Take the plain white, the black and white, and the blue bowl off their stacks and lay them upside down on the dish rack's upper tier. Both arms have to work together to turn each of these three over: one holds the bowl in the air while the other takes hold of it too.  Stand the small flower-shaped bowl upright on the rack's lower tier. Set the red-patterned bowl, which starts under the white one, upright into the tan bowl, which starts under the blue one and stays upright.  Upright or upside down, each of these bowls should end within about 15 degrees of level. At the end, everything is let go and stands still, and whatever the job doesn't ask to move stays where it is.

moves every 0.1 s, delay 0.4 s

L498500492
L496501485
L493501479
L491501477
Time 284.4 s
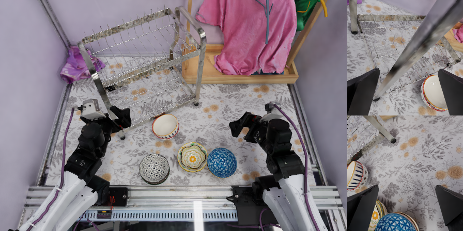C561 R560699352474542587590543506091 L443688361507516598592461500092

L492507478498499502500
L495513479495501505500
L501517479492505509494
L504515479492509513494
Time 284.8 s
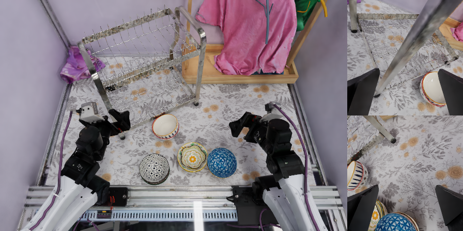C561 R560699352474542587590543506091 L443687357508514599592460498092

L510512480492513516484
L515508481493517517488
L524508481493523519480
L531510481492528522488
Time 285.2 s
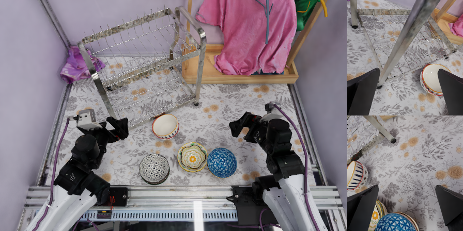C561 R560699352474542587590543506091 L443689351512517598593463495089

L541513479492535525480
L547513477492541527488
L552512475495545526480
L554510474496547524488
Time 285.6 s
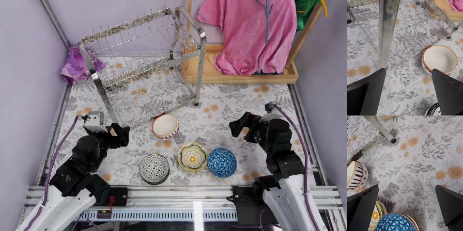C561 R560699352474542587590543506091 L448691346524526593595477482068

L557509472499549522480
L558507471500550520488
L560506470502551517481
L561505470504552514488
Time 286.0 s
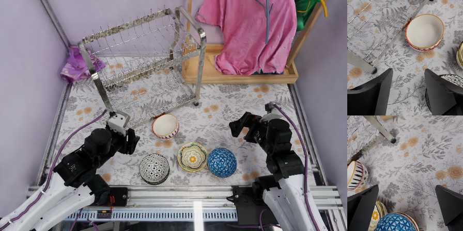C561 R560699352474542587590543506091 L461695340547545576586497448046

L564505468505553510486
L567504467506554506493
L570503468508553500495
L571504468508551497500
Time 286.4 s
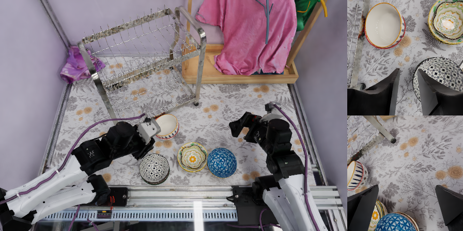C561 R560699352474542587590543506091 L478701333564562546551510415025

L563509472508544494500
L556511476507537492500
L540510485505524491500
L529508491504515491500
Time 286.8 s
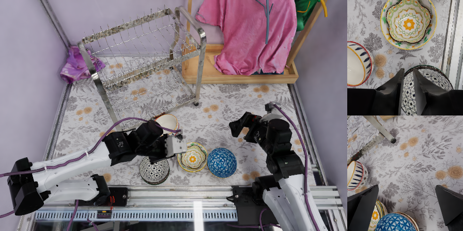C561 R560699352474542587590543506091 L496707324568572512502514401015

L520500495503508491500
L513498496502506492500
L507499495500504495500
L504500495499504497500
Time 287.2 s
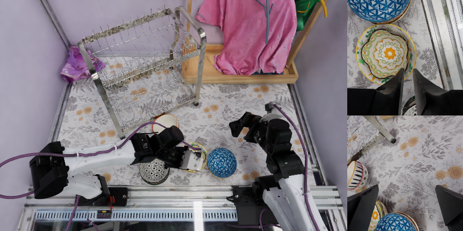C561 R560699352474542587590543506091 L509715318568573492471517406014

L503500495499503497500
L502501495499503498500
L501501495499503498500
L501500496
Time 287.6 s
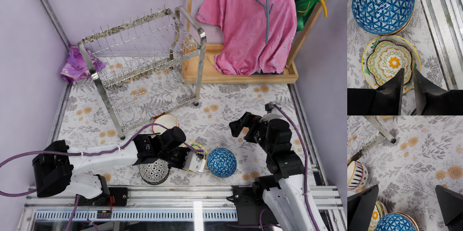C561 R560699352474542587590543506091 L513715318572569492469521407014

L501500498
hold
hold
hold
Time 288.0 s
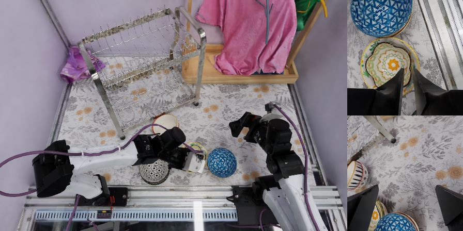C561 R560699352474542587590543506091 L513715318572568490468521408014

hold
L499508502499499501500
L499516504498498500500
L500520505
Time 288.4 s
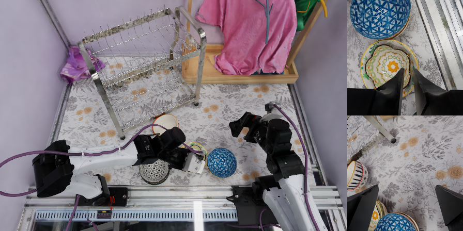C561 R560699352474542587590543506091 L514715317573567489467521408014

L501519505
L504512506
L505508507
L504509509
L502513510
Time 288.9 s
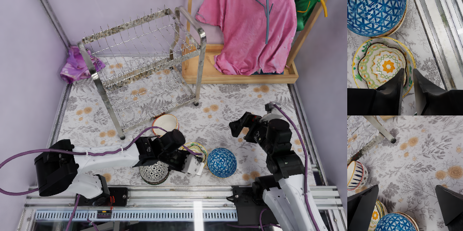C561 R560699352474542587590543506091 L513720316572569488466519408014

L499513511500496502500
L496513511500495503500
L493512512500495504500
L492512512500494505500
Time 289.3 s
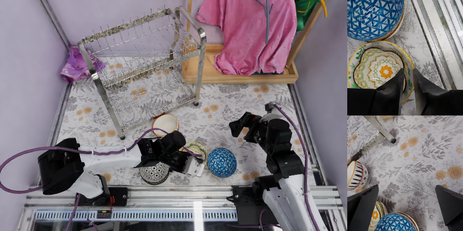C561 R560699352474542587590543506091 L515722316574566485464520409014

L492512512500494505500
L492512512501494505500
L492511511501494505500
L491511509501495505500
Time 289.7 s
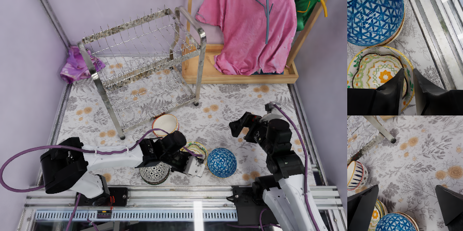C561 R560699352474542587590543506091 L516722316575564484463520409014

L491510507501495505500
L492509506501496505500
L493507504501497505500
L495504502500498503500
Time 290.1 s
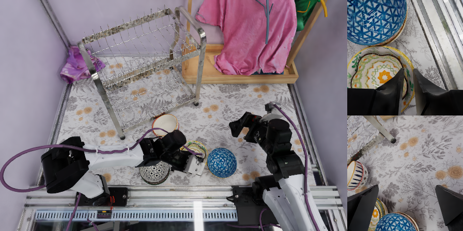C561 R560699352474542587590543506091 L516722317576563484464520409014

L496504502500498503500
L496504502500498503500
L496504502500499503500
L496504502500499503500
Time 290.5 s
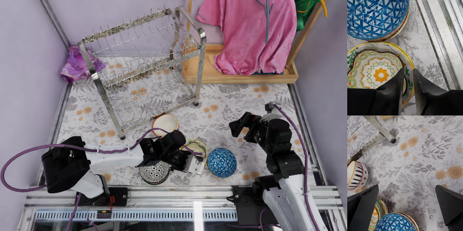C561 R560699352474542587590543506091 L516724318575565486466519408014

L496504502500499503500
L496504502500498503500
L496504502500498503500
L496504502500499503500
L496504502500499503500
L496497501500499503500
L496491501500499503500
L496485500500499503500
L497478499
L499478497
L502478496
L507478495500503495500
L509478494500504493500
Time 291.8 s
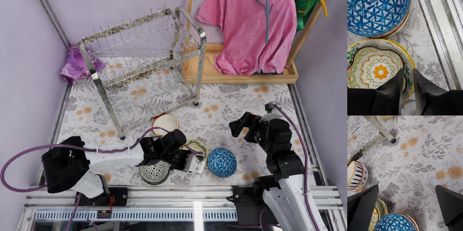C561 R560699352474542587590543506091 L514724319572568488467518407014

L511477493500504493500
L511478493500504493500
L512478493500504492500
L513479494500504492500
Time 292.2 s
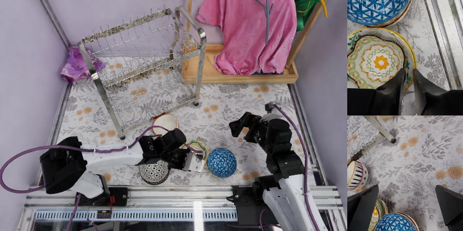C561 R560699352474542587590543506091 L512724320569572491470517406014

L511484494499504493500
L509491494499504495500
L506496496499503497500
L504498497
